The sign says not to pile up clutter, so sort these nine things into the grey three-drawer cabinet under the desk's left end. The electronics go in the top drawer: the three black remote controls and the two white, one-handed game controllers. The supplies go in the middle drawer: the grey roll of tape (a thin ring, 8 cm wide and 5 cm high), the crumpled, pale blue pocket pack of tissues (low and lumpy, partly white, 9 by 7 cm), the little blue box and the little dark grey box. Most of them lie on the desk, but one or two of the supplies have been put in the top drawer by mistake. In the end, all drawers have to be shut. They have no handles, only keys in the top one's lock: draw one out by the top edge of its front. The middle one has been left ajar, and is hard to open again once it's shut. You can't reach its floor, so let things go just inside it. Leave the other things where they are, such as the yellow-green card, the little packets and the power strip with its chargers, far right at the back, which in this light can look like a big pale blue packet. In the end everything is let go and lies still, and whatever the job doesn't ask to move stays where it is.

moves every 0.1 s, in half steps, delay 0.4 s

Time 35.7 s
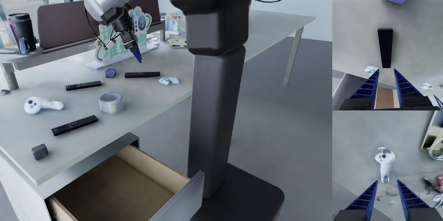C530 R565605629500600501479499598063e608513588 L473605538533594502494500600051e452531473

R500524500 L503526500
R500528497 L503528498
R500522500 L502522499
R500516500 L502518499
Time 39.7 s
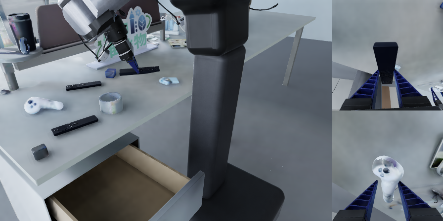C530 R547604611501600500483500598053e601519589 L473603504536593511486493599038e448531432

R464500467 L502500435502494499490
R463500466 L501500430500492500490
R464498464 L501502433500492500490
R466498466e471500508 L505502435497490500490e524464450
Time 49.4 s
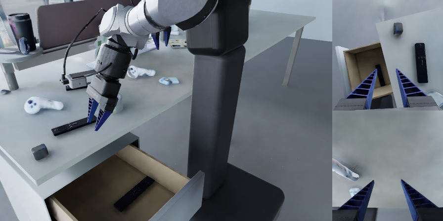C530 R498600577500600501559499580071e556516593 L446605407460587470441500581051e507513380

R529494543 L460500549
R526494543 L461500548
R515496526 L477500529
R513498520e518504501 L483502524
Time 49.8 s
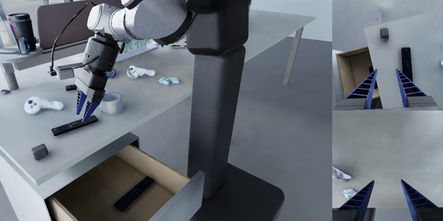C530 R504599585500600501560499580071e562514595 L437603414460587470441501581051e499520383

R513498520e518504501 L485502522
R514498522 L483500526
R512496519 L488502520
R508498514 L490502516
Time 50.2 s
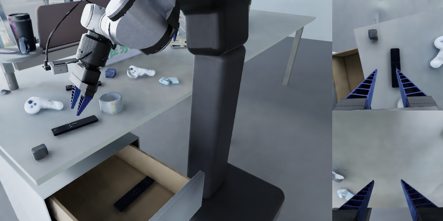C530 R508598592500600500560500580071e567512597 L431603422460587470442501581051e489527388

R506498513 L491502512
R505498509 L493502511
R505498509 L495502509e481494502
R505498509 L497502510e481492502
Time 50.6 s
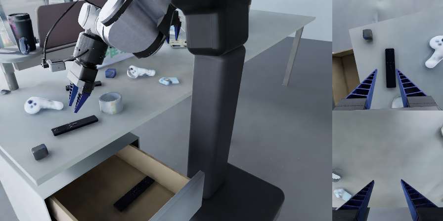C530 R511598596500600501560499580071e569512597 L428603426459586470442500581051e485529390

R505498509 L495502509
R505498506 L496502508
hold
hold
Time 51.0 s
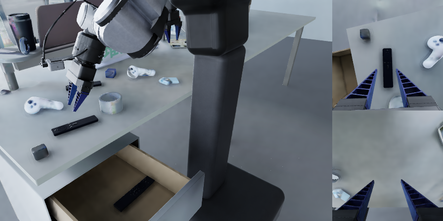C530 R512597598500600500560499580071e570512597 L426603428459587470442500581051e483530392

hold
hold
hold
hold
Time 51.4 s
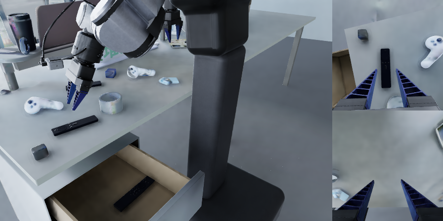C530 R513597599501600501560499580071e571511597 L425603429459586471442500581051e481530392

hold
L500528497501500502518
L502552496501500502518
L508556494499498498511
L505532496
L500524500
L497526500
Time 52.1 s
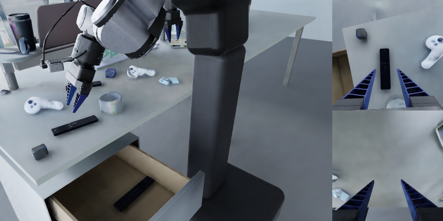C530 R513597599500600500560499580071e571511597 L425608429459586471442499581067e482531393

L500528497
L499522498
L500516500
L500514500
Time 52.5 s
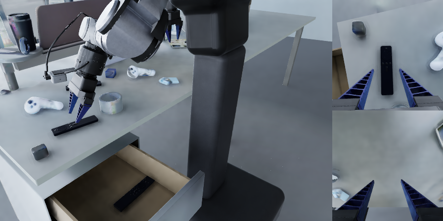C530 R513597599500600500560499580071e571511597 L426615429460587470441500581069e483534394

L500512500
L500512500
L498512501
L500512500
